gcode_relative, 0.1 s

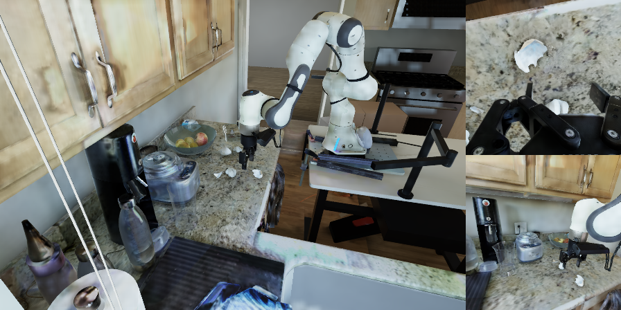R 428 333 86, 0 0 -100, 24 97 0, 79. Camera 275 1339 751, 19 -84 -52, -98 -22 0

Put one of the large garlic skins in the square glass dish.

G91 G1 X-5.2 Y-6.5 Z-3.5 A-0.1 B0.0 C-8.1 S75.4
